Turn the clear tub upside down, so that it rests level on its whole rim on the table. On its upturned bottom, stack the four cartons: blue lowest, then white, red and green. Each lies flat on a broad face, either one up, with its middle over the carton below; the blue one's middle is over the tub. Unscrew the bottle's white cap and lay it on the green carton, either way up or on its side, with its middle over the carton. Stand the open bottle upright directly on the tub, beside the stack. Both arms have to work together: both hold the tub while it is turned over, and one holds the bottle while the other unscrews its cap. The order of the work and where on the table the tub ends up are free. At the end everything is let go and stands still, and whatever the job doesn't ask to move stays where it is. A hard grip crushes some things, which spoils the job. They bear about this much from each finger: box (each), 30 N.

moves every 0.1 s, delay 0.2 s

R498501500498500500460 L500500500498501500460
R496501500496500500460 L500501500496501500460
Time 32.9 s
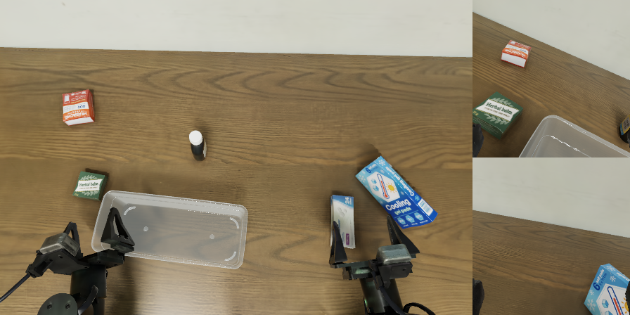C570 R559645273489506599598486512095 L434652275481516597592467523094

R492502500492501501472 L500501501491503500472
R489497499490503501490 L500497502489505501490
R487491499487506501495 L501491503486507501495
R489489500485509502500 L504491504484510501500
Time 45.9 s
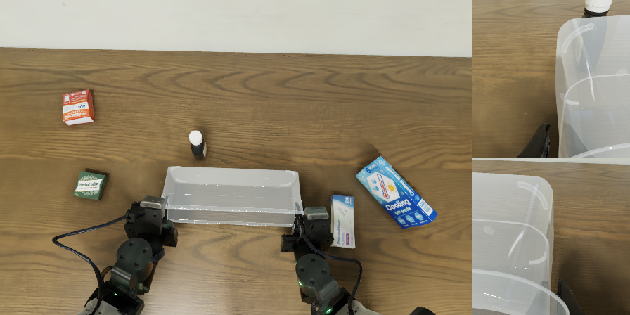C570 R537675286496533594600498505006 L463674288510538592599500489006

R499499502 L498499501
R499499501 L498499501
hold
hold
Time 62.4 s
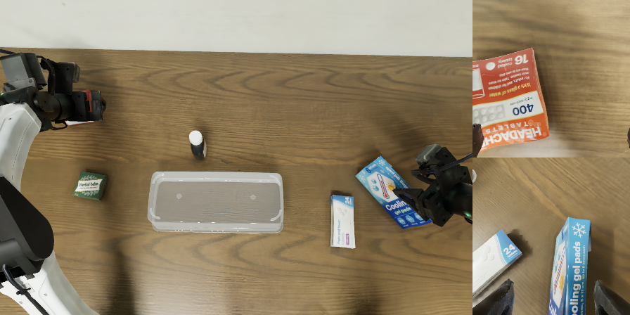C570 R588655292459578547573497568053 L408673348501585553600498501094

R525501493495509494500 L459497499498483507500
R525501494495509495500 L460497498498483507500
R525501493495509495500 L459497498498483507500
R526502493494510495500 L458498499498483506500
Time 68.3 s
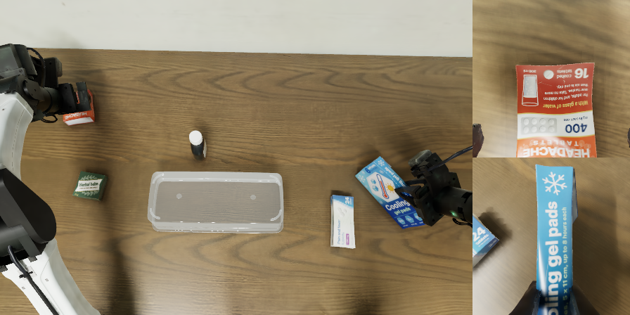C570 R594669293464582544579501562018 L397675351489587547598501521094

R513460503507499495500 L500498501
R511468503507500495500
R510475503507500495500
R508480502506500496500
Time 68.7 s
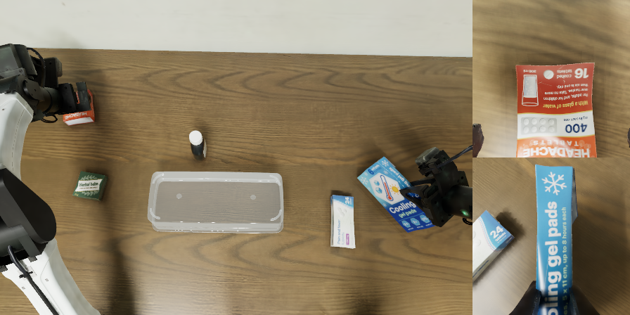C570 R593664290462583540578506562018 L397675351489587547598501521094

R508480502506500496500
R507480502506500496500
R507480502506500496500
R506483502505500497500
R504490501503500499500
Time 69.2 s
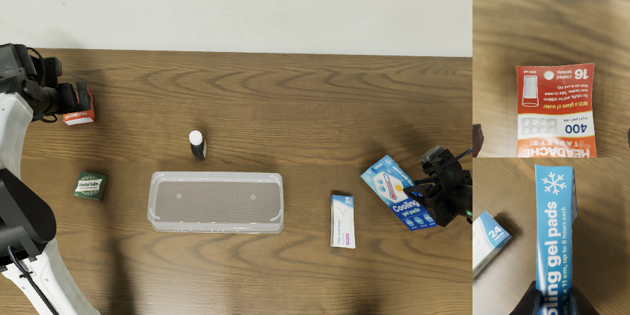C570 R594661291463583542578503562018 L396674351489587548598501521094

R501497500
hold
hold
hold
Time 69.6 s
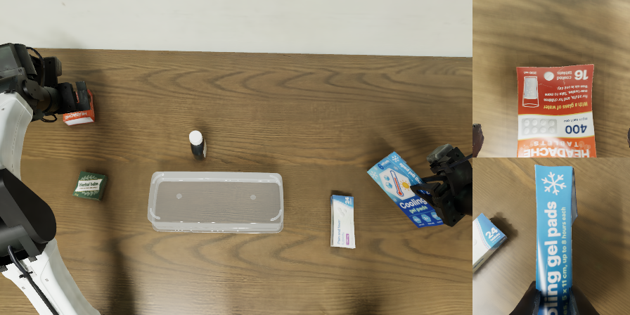C570 R596657291465582545578499562018 L396674351489587548598501521094

R495497499501499499500
R491494499503498498500
R480486496506496497500
R470483492507495497500
R456479491510492496500
R449475491513491495500
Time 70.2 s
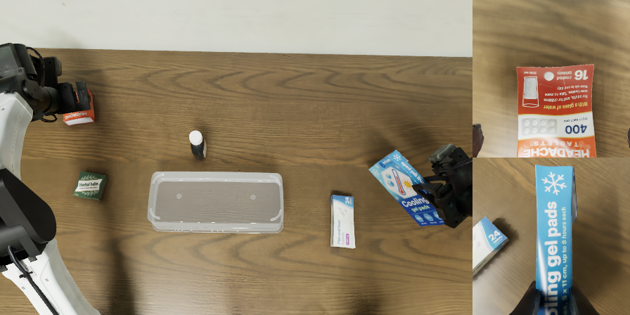C570 R594653290467581548577494563018 L396674351489587548598501521094

R443474489514491495500
R442475488514492495500
R448483489511493496500
R456491490508496496500
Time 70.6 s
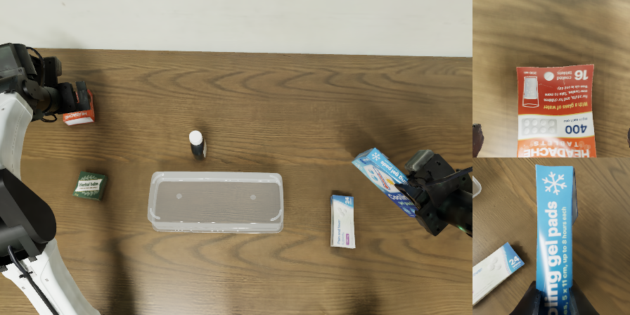C570 R577641289468574559567473569018 L396674351489587548598501521094

R463498492506498496500
R465501492506498496500
R466502493506499495500
R467503493506499495500
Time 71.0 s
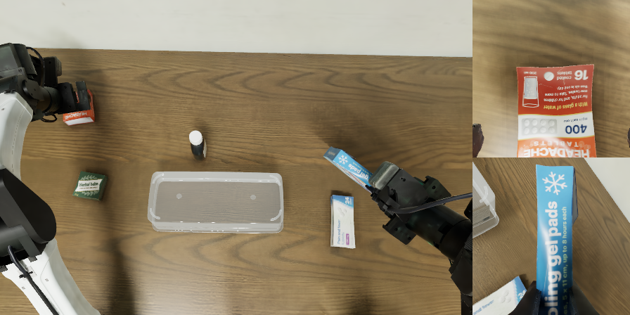C570 R561632286464565568556457571018 L396674351489587548598501521094

R468505494507500494500
R468507495508500493500
R471509496507501493500
R472512497508502493500
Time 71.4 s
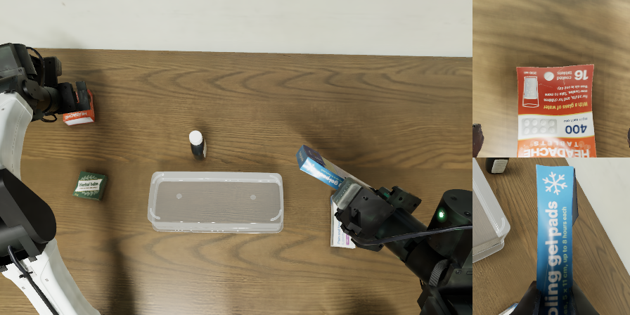C570 R546627284460557572546444569018 L396674351489587548598501521094

R471513498509502493500
R474514499508503492500
R474516499509504492500
R473517500511503492500
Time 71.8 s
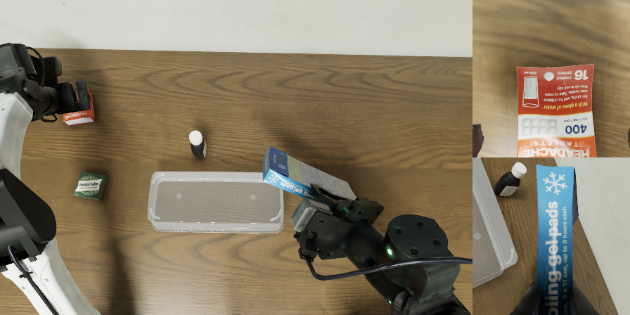C570 R531626281456549575536433565018 L396674351489587548598501521094

R474519499510503492500
R475522500510504491500
R472526500511503489500
R473529500511502488500
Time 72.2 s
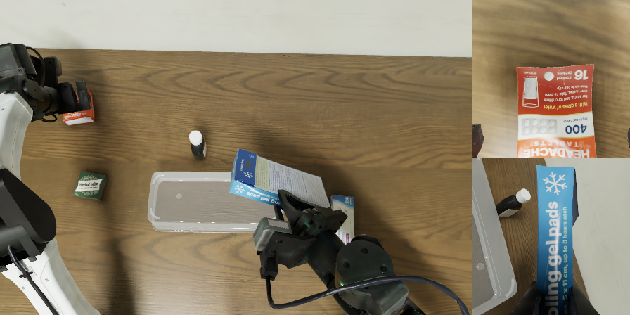C570 R520626280453540578530424557018 L396674351489587548598501521094

R474532499511502487500
R473532499511502488500
R473534498511501487500
R473537497511501487500
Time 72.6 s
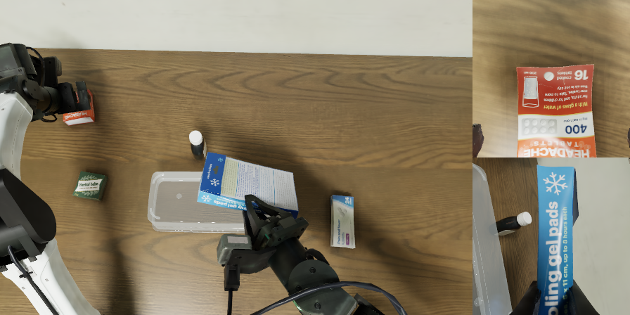C570 R505630278449530581522414546018 L396674351489587548598501521094

R474538496512501487500
R474539495512500487500
R475542495511500486500
R476544495511500486500
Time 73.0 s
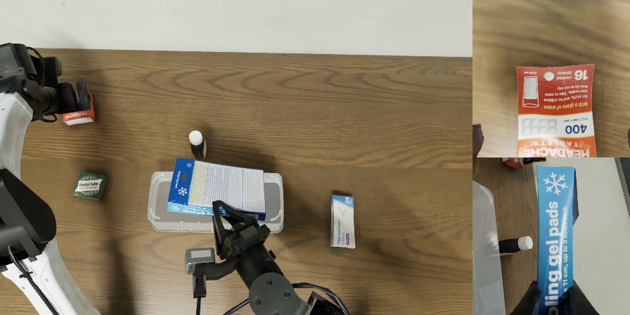C570 R493634277446522581516408535018 L396674351489587548598501521094

R480543495510501487500
R486542495508501488500
R492539496506502489500
R495535496504502491500
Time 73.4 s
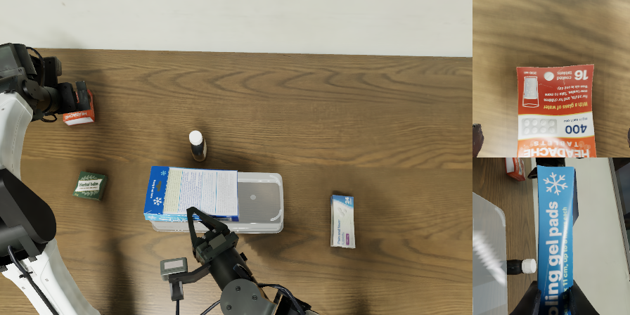C570 R482642277443515581508403523018 L396674351489587548598501521094

R497531496503502492500
R502524497502503493500
R504522497501503495500
R505521498501504496500
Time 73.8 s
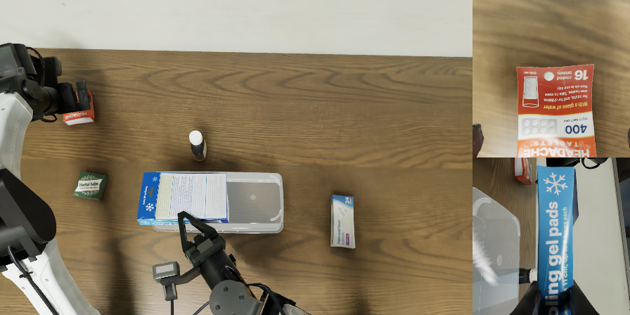C570 R476649276441513580501401517018 L396674351489587548598501521094

R504524497500504496500
R505526497500504495500
R506522497500503496500
R507522498499504496500
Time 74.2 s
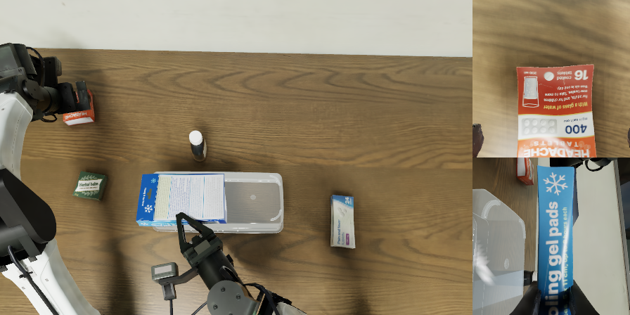C570 R475652276441512580500401515018 L396674351489587548598501521094

R508522498499504496500
R508521498499504497500
R509518497499503497500
R509517497499503497500
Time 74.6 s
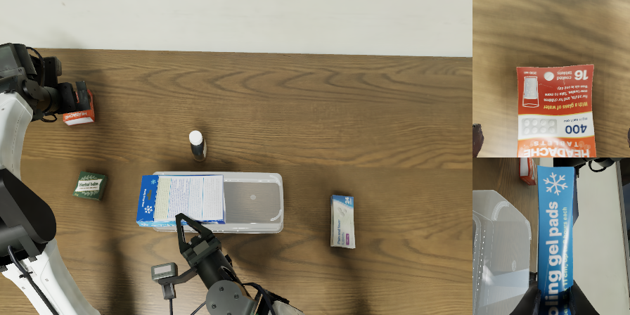C570 R475654276442512580499401514018 L396674351489587548598501521094

R509516497499503497500
R508515497499503497500
R508516497498503496500
R507513498499503497500
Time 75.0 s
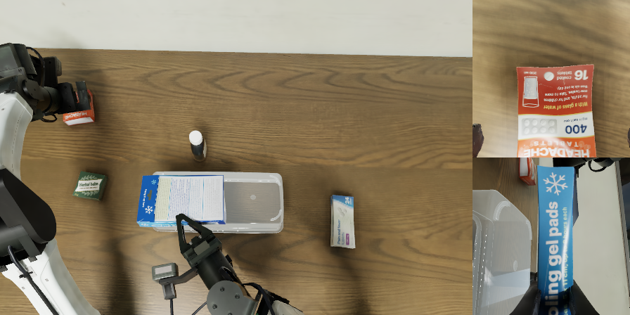C570 R475654276442512580499401514018 L396674351489587548598501521094

R504507500499503499500
R503505500
hold
hold
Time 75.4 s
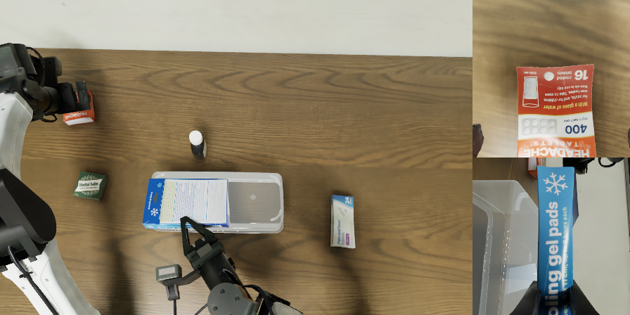C570 R477658275443514581497401515018 L396674351489587548598501521094

hold
hold
hold
R499500500500500500540
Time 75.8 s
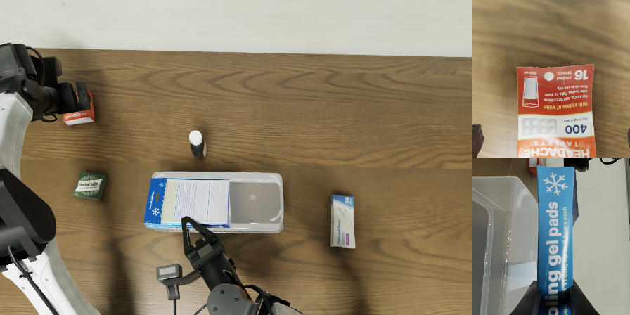C570 R477658275445514582497401515018 L396674351489587548598501521094

R499500500500500500540
R500500500500500500540
R500501500500499500534
R500503500500499499524
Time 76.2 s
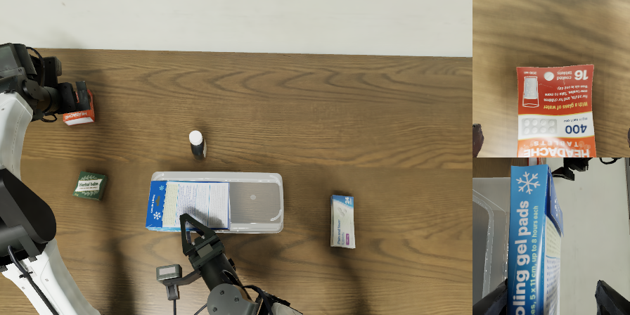C570 R477658275445514582497401515056 L396674351489587548598501521094

R499510499499499496509
R500514499498499495500
R500514499498499495500
R501514496498498495500
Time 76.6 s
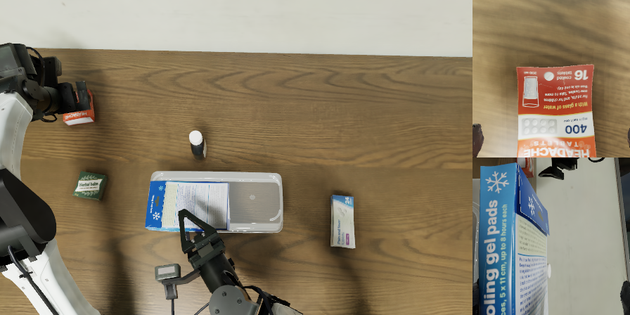C570 R477655276445510583502401513089 L396674351489587548598501521094

R503514494498498495500
R507514489498498495500
R511513483498498495500
R516508478498499495500
R517487481
R524470485499504505495
R530464489496506507495
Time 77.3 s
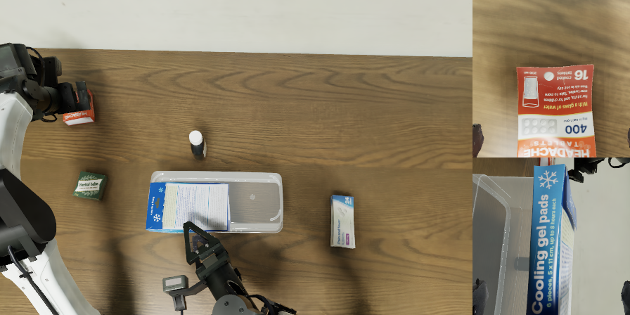C570 R480661270444518581493402517090 L396674351489587548598501521094

R539460494492510510492
R544457497490512513495
R546461501489514515500
R544466503488514516500
